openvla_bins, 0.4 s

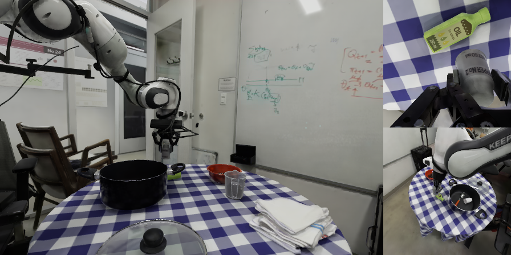R -125 112 909, -6 96 28, -100 -5 -3, 40. Camera 338, 3 -99 -10

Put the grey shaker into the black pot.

116 114 90 115 182 135 0
